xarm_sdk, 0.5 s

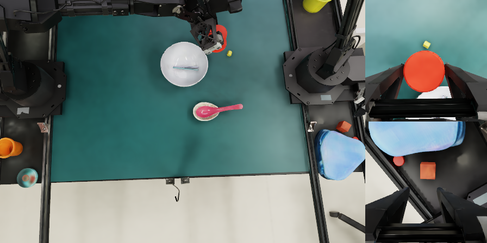R -164 -558 83, -21 13 -97, 58 81 -2, 37. L 98 -133 142, 9 -57 -81, -99 -17 2, 53. Camera -276 -12 764, 19 -1 -98, -5 -100 0
right.set_servo_cartesian([-164.5, -557.9, 83.3, -178.9, -14.2, 144.1])
right.set_gripper_position(466)
left.set_servo_cartesian([97.7, -132.6, 142.4, 178.9, -35.4, -79.5])
left.set_gripper_position(671)

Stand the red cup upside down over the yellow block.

right.set_servo_cartesian([-169.8, -545.2, 30.5, -179.5, -14.0, 143.7])
right.set_gripper_position(481)
left.set_servo_cartesian([105.2, -186.5, 92.1, 178.6, -35.0, -79.9])
left.set_gripper_position(441)
